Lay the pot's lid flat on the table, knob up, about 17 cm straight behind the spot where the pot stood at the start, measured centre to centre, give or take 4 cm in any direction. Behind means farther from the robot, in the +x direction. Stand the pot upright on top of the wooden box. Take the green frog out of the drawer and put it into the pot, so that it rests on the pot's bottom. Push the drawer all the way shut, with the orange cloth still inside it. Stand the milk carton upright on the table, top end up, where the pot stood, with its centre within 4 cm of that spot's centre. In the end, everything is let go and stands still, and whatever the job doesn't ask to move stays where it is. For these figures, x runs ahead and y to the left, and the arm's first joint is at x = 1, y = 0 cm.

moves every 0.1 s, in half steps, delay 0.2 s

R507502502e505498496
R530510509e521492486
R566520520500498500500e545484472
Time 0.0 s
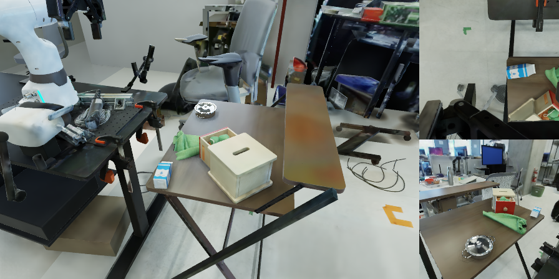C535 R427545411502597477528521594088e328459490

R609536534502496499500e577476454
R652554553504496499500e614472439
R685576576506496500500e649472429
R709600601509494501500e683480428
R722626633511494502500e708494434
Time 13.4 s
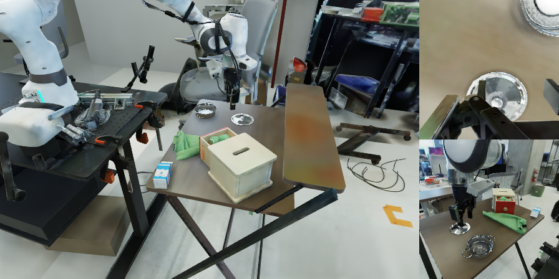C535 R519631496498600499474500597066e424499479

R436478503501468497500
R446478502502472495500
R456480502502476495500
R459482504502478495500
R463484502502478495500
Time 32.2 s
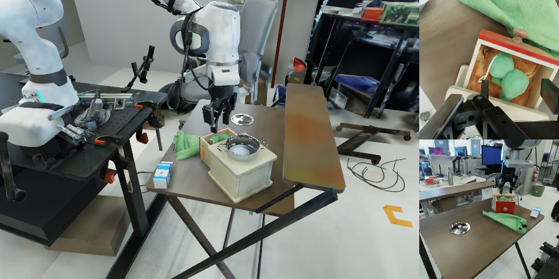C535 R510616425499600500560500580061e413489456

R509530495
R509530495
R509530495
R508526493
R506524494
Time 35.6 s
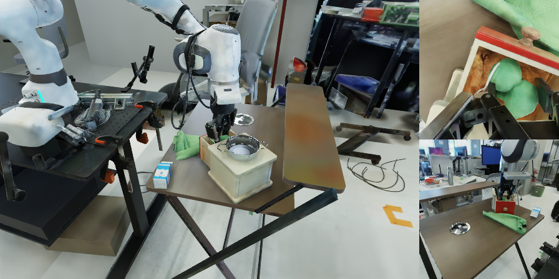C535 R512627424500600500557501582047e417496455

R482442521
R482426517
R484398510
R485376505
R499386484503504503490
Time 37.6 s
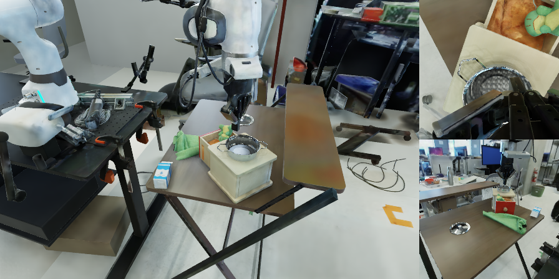C535 R521604409501600498557501582000e416496452

R494492500
R492494507503516501540
R489496517507532502540
R487498524511546502540
R485500529514552504540
R483502531514556504540
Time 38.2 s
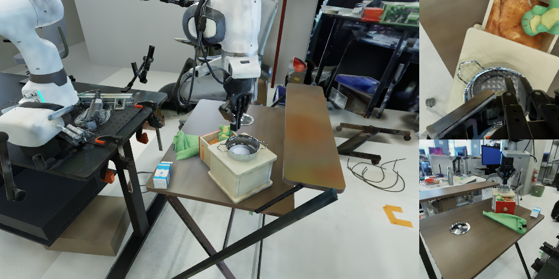C535 R521603410501600500565500576020e416496452

R481502532513556506537
R480500534513558506529
R481500536513558508520
R481498536515558507511
R480498534515556507500
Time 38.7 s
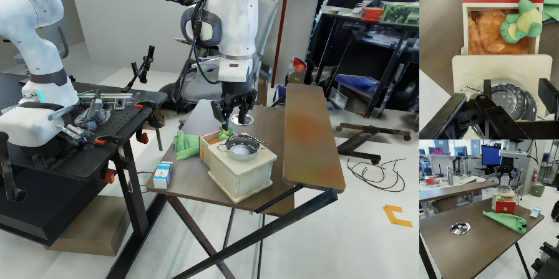C535 R519605415502600507588495547066e415494453

R480500534515556507500
R480500534513556506500
R480500534513558506500
R483500536513558506500
R486500534514558504500
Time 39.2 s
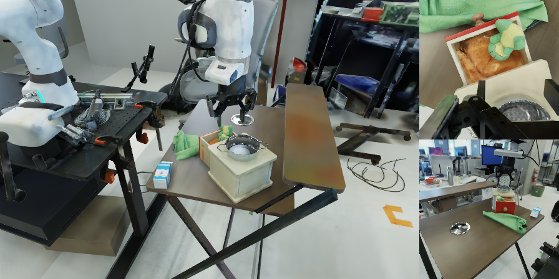C535 R517605420503599515599495514067e414492454

R488500534514558504500
R487500530511554502500
R488500527510550503500
R490498525510542503500
R490498527510540503500
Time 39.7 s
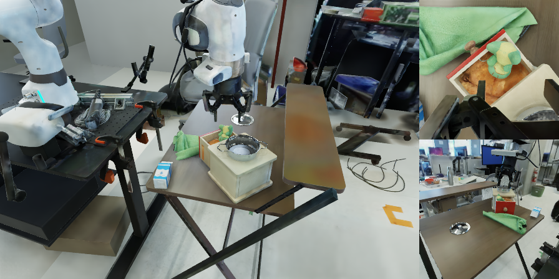C535 R516606425507598521598497482067e413490455

R492498526510540503500
R491500524510540503500
R494498519505528502500
R496498514503518501500
R499496509503510501500
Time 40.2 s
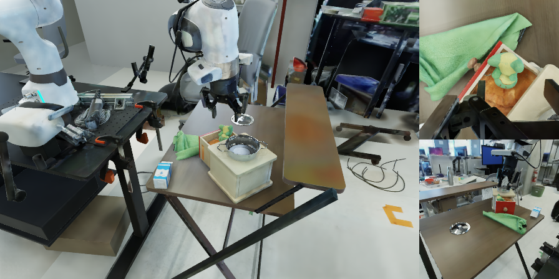C535 R514606428510597523593499463067e412488457

R501496508502508499500
R500496506502506499500
R500498506
R500498506
R502498506
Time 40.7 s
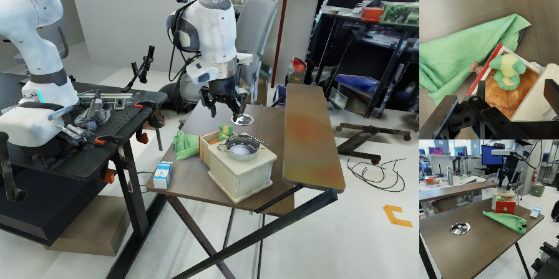C535 R514606428511597523592500460067e411487457

hold
hold
hold
hold
hold
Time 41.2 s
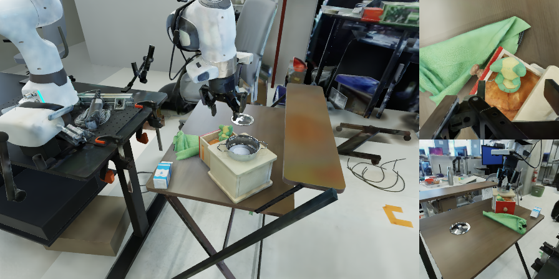C535 R514606429511597523591500459067e412486459

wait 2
R503514508486500507500
R505528515471500514500
R507542519460498518500
R510550524454498520500
R511556513465498516500
R508556499478498510500
R505546484487498505500
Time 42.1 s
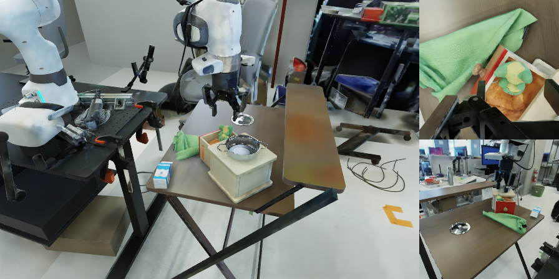C535 R515610435502600506591500459067e414487465

R505540473491498503500
R505534473492498503500
R508530480494498502500
R510530486494496502500
R511532488494496502500
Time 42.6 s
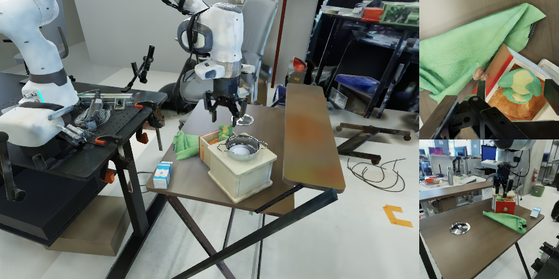C535 R514616434501600502591500458067e417490468

R511532488
R511528488
R511522490
R511518490
R513514489
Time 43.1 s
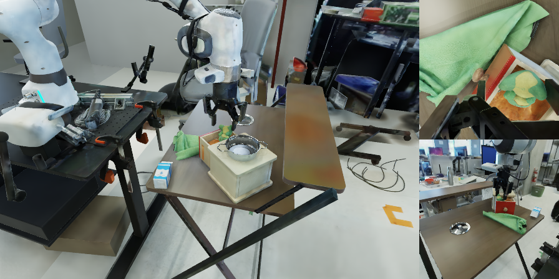C535 R514619434501600501591500458067e418492468

R512512492
R511510494
R506506498
hold
hold
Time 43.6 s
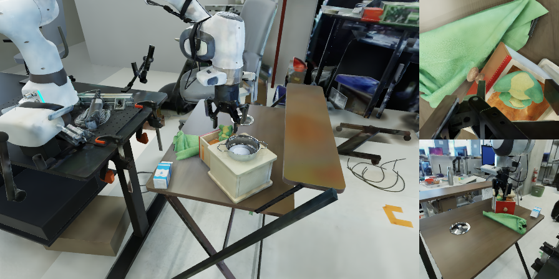C535 R516621433500600499592499460067e419494468

R497496499
R496496499
R494496502
R495498504
R495496504
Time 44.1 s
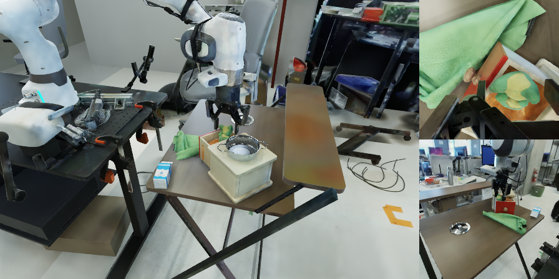C535 R516621432501600499591499460067e420494467

R495496504
R494496502
R494496502
R496496501
R496496501
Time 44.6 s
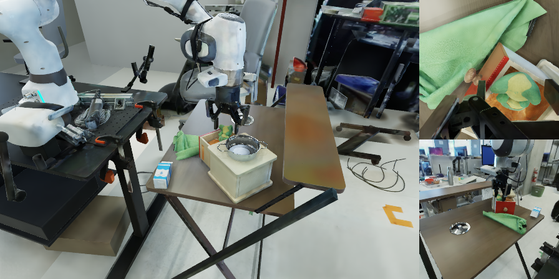C535 R516621432500600500591499460067e420494467

R498496501
R498496501500500500460
R498498501500500500460
R498500501500500500460
R496500499500500500460
R496502499500500500460
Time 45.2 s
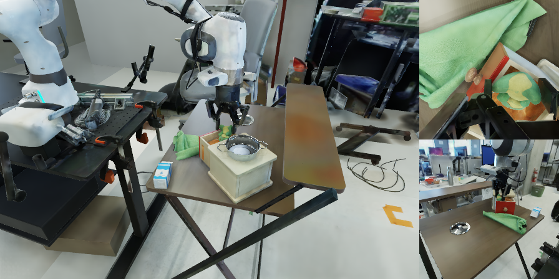C535 R516621432500600500591500460045e419494467

R496502501500500500460
R498500501500500500460
R498500501500500500460
hold
hold
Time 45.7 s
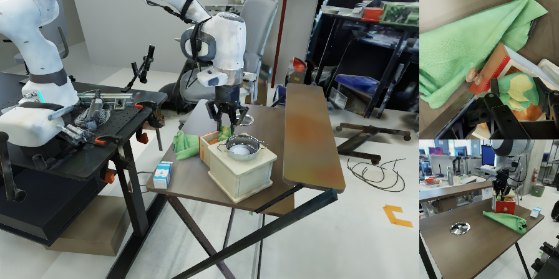C535 R515621433500600500591500460042e419493467

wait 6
R502484499
R502470499
R500452500
R498438501
R496416499
R494398500
R501398478
R511404458
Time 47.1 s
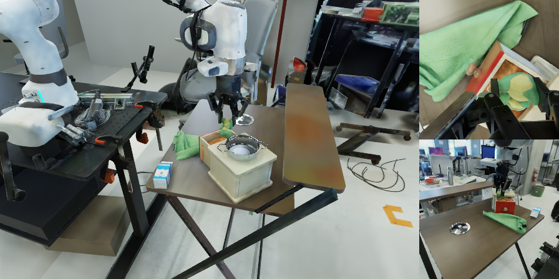C535 R516610432501600500591499459042e416489467

R521438433
R534470414
R538496419
R545514415
R550522417
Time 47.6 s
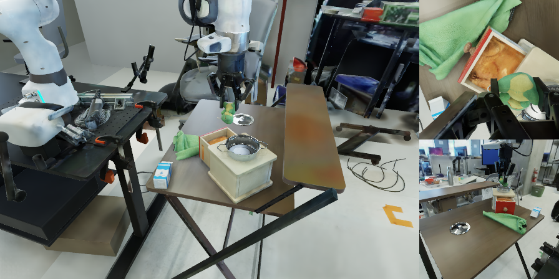C535 R518595421501600500591499458042e414487465

R554522424
R546520444
R545518453
R541516460
R539514465
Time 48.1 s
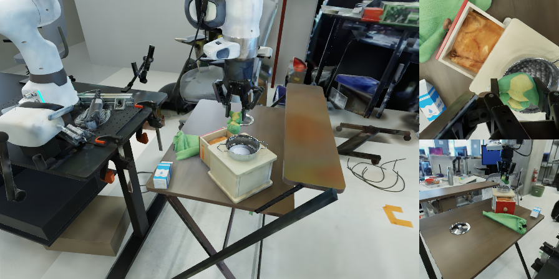C535 R522596411500600499591500458042e417494460

R537514466
R533514472
R531514474
R530514477
R529514479
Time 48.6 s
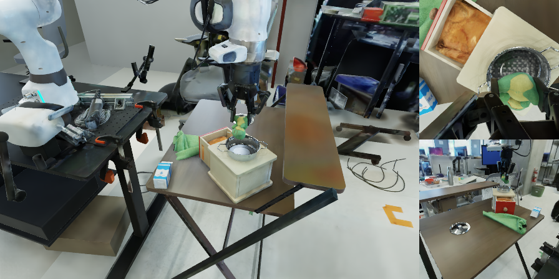C535 R524596405499600498591500458042e420499457

R529514479
R525514485
R523514492
R520514497506498498490
R519514500506498498490
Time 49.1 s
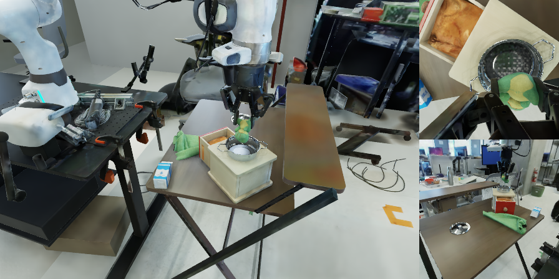C535 R526596402499600498591500459042e421503455

R518514502506498498490
R519510500
R516504499
R515496499
R508490499
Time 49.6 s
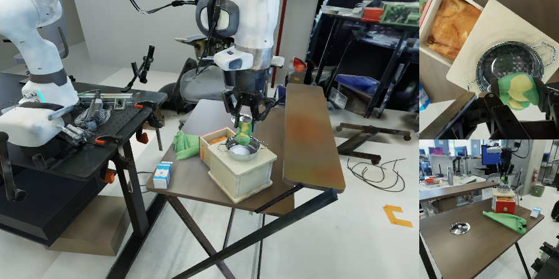C535 R528599402499600500591501459042e422507454

R503490501
R499494503
R497498503
R494500502
R494500502
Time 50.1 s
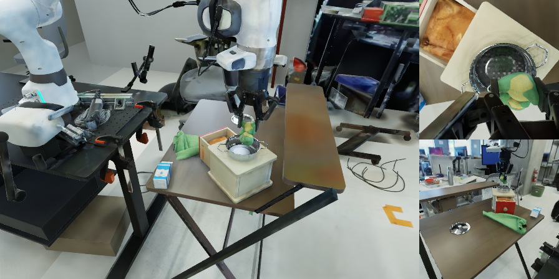C535 R529598402500600500591500459042e423508454

R494500502
R494500502
R494500502
R494500502
R496500501
R496498501
R498496501
R498496501
R500496500
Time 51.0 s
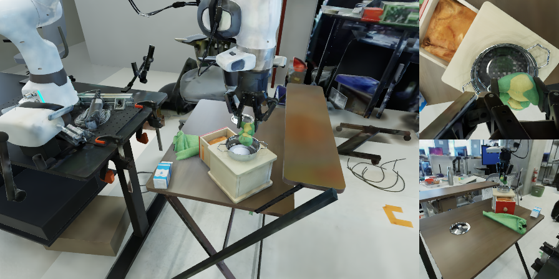C535 R528598402500600500591500459042e422508454

hold
hold
hold
hold
hold
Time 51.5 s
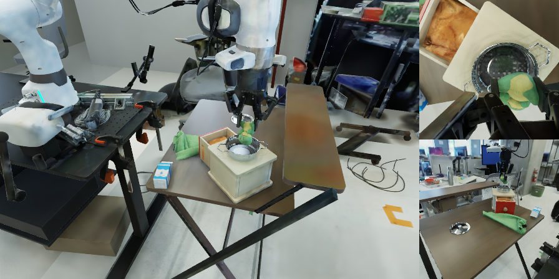C535 R528598402500600500591500459042e423507455

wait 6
R499506498485500505490
R497514499472500512490
R494520500462500517490
R494522502454502520490
R496524499452502521490
R495526493450502520490
R498532488455502518490
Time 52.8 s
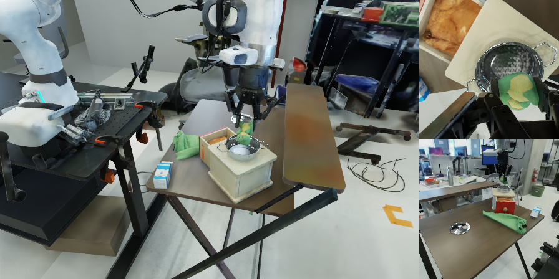C535 R527600404491598482592501460042e425508461

R499534484463502515490
R500526483474502509490
R504522480483502506490
R505516479488500502490
R510516480492500501490
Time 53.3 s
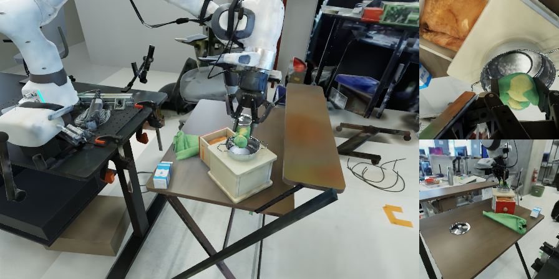C535 R525606405483592465591502460042e428512468

R511518483491500499490
R512520485492500501490
R513522487492500501490
R513518487494500500490
R513512487493500498490
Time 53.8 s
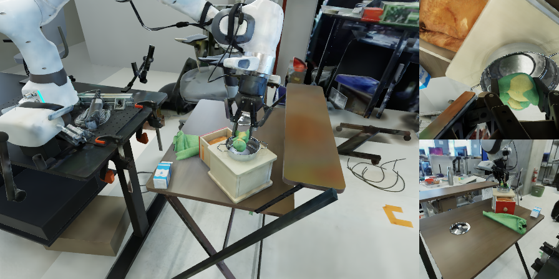C535 R525608404482592464591502460041e428513468

R514508487493500498490
R512504485493500498490
R510504486494502500518
R510504486494502500518
R511504488494500500518
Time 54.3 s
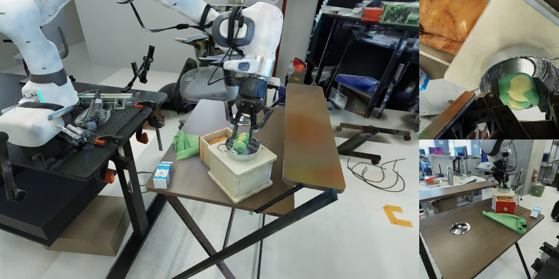C535 R525609404483591463591501460044e429514468

R507504491496500499513
R504504494
hold
hold
R498496501
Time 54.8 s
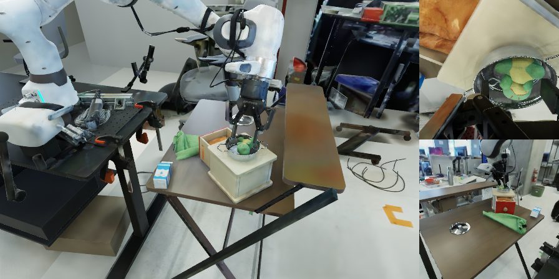C535 R527610402483591461591500460060e429516468

R497496503
R497498503
R495498504
R495498504
R495498504
R495498504
R495498504
R495498504
R495498504
R495498504
R495498504
R497498503
R497498503
R498498505
hold
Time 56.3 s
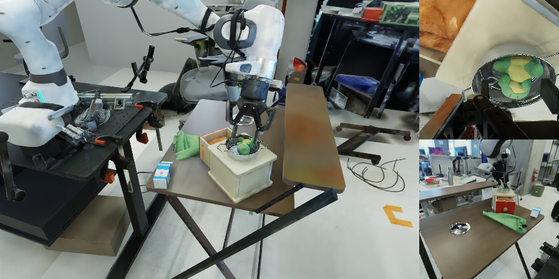C535 R527609402483591461591500459060e429516468

hold
hold
hold
hold
hold
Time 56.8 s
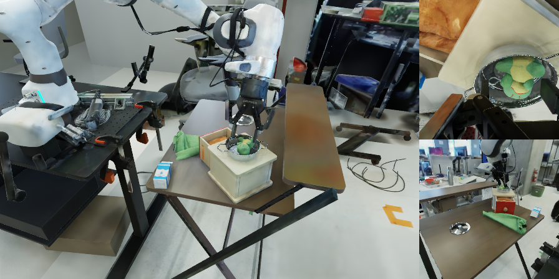C535 R526609403483591462591500459060e429514468

R501474497
R501446497
R493430509503490501460
R484422522504480501460
R465450546505470502460
R451482566507466502460
R449506566507468502462
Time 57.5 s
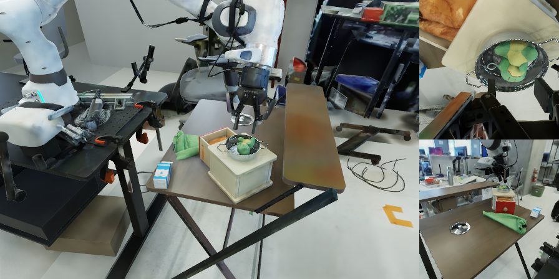C535 R526599405486591461595500468033e426506470

R440522571509468501471
R438524572508466499480
R436522571508466497490
R434518573508464497500
R433514576509464497500
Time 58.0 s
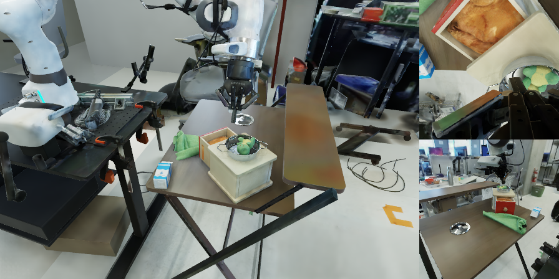C535 R517603419492592462599503487000e419491476

R435512575509464497500
R436514573509464497500
R438516572508462497500
R444516566508464497500
R450530557508462497500
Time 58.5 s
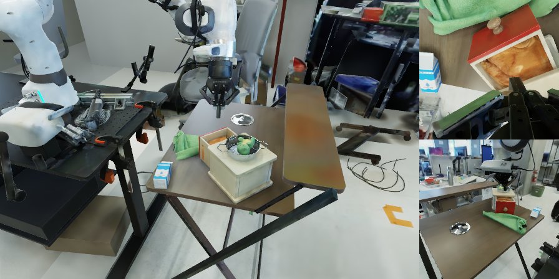C535 R505608434500594466599504510000e411481479

R458542549509460495500
R469540532507466495500
R481556517507468495500
R492566507507466495500
R503566497507470495500
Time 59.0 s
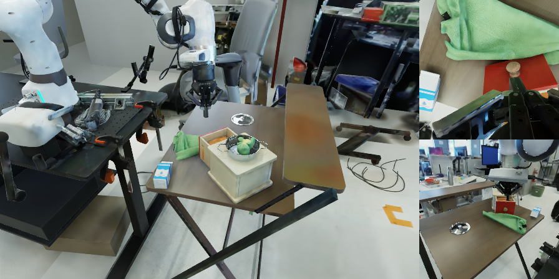C535 R497616446507596471594504533000e408478480

R510580486505470496500
R518590479505468496500
R531584462505472496500
R541574448505480496500
R556550430502488495500
